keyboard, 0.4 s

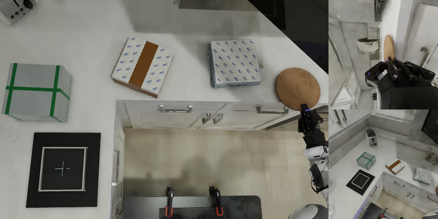R 616 979 251, -10 16 98, 2 99 -16, 11. Camera 990, 6 97 23, 100 -6 0

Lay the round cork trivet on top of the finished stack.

> a24 r67 w8 i1 q1 x11
